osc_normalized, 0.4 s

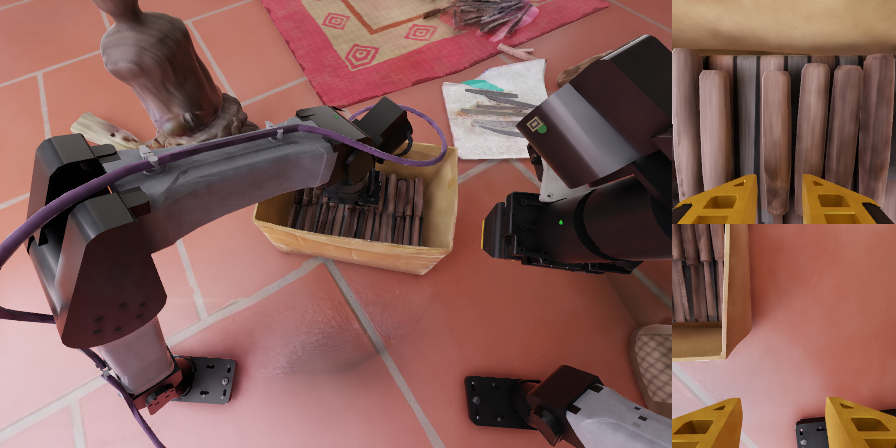R 194 -199 241, 29 -4 -96, -11 -99 1, 38. L 350 4 85, 35 -4 -94, -11 -99 0, 20. Camera 57 1 559, 42 6 -90, 6 -100 -4

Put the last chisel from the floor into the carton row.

[0.000, 0.000, 0.000, 0.000, 0.000, 0.000, 0.15, -0.014, 0.081, 0.281, 0.004, 0.004, 0.055, 0.57]
